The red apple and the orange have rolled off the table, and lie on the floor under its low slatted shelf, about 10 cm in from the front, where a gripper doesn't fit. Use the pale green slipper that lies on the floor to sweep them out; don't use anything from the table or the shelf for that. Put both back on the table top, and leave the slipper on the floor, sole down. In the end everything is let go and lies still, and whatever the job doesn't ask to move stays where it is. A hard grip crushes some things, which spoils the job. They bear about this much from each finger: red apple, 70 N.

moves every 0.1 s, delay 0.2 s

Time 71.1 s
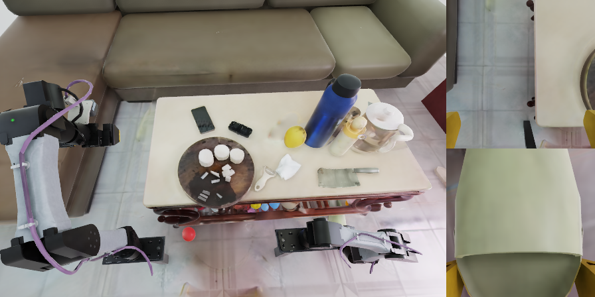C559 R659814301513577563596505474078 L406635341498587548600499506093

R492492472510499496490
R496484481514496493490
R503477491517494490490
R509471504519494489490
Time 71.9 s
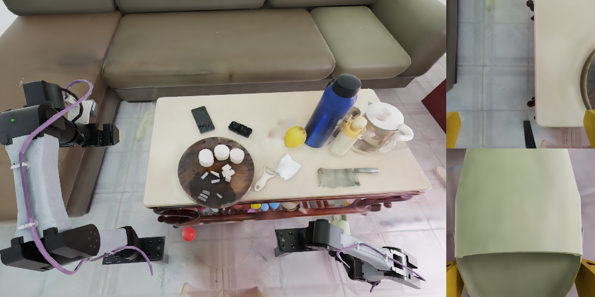C559 R658811288520569570597498475078 L406635341498587548600499506093

R513480507510499496490
R512482505509500496490
R513482504508500496490
R512482504508500496490
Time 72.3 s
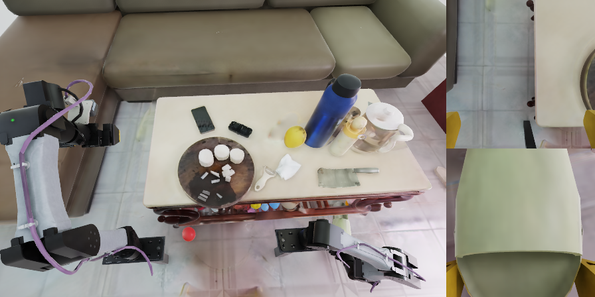C559 R658809291520563575597498476078 L406635341498587548600499506093

R512483504508500497490
R512484503507500497490
R512486502505500497490
R510489500503500497490
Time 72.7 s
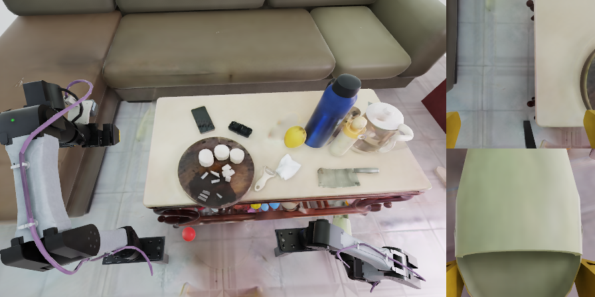C559 R659808292520561577597498476078 L406635341498587548600499506093

R509491499
R508493498
R507495499
R504497499
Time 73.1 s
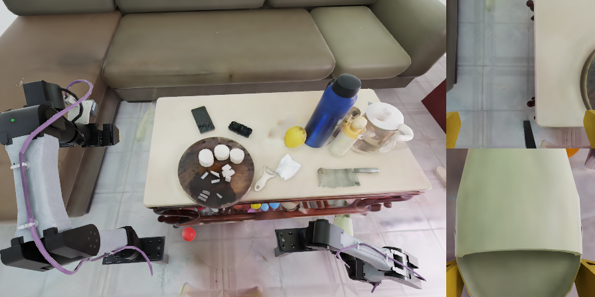C559 R660806292521558579597498475078 L406635341498587548600499506093

R501498500
hold
hold
hold
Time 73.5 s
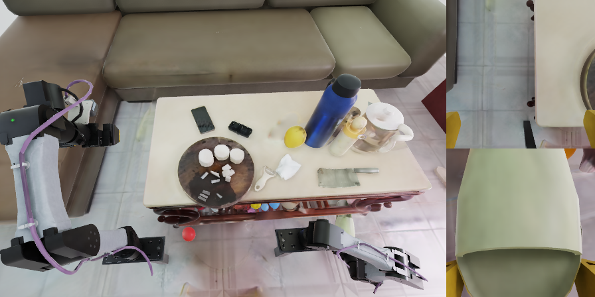C559 R661805292522558579597497475078 L406635341498587548600499506093

hold
hold
hold
R501502500
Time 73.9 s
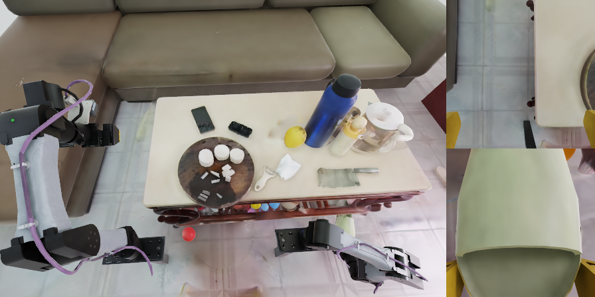C559 R662804292522557579597497475078 L406635341498587548600499506093

R503502500
R510502501
R516502500
R524501501500500500490
R525502503
R521503506501500503490
R515506508502501505490
R514508506502502505490
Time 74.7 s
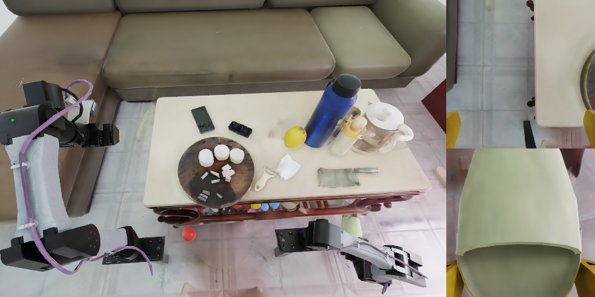C559 R670803291524557579597492476078 L406635341498587548600499506093

R516509503502503503490
R515509500501504502490
R514508499501504501490
R513507497500504500490
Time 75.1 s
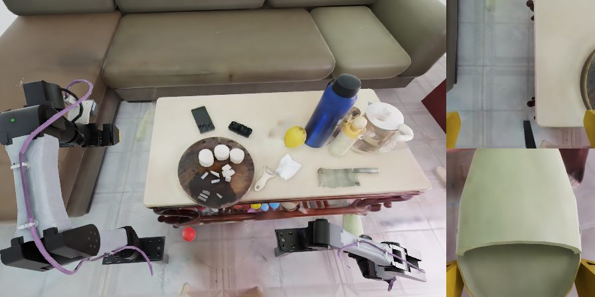C559 R673803294519557580598496479078 L406635341498587548600499506093

R513507496500504499490
R513507496499504498490
R513508496499504498490
R513508496499504498490
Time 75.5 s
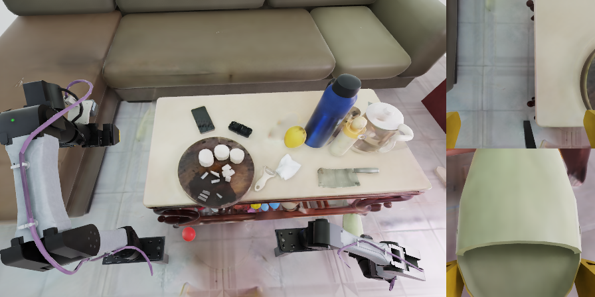C559 R673803295517556581598499480077 L406635341498587548600499506093

R513506496499504498490
R513503495498504497490
R513501494497503497490
R514500493497503496490
